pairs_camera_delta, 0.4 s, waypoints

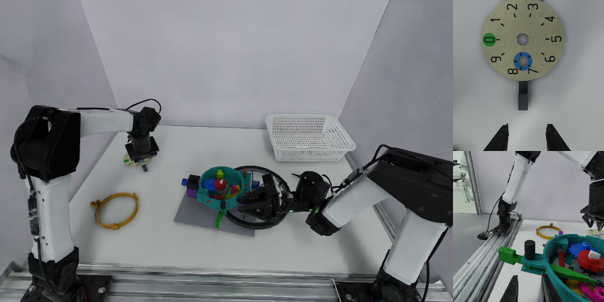R 44 146 590, -100 4 -8, -9 -68 73, 23. L -322 29 851, -25 47 85, 84 -34 43, 30. Camera 666, 2 -75 -66

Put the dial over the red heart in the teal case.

R: position x=+0 y=+0 z=+0 rotation rx=-0.2 ry=+0.3 rz=+0.1 grip=-1 | L: position x=-4 y=+18 z=+10 rotation rx=-2.7 ry=+1.3 rz=-1.4 grip=+1
